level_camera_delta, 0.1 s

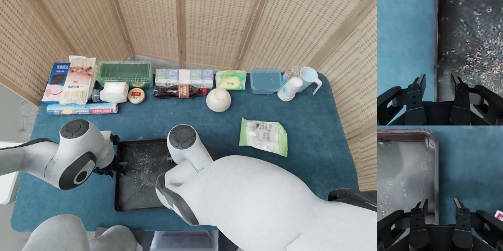R -7 806 155, 2 100 0, 100 -2 8, 40. L -277 809 110, 4 98 -21, 100 -2 10, 40. Camera 848, 0 93 36, 100 0 0

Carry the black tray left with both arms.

R495507505500500501501 L497502502501502501499
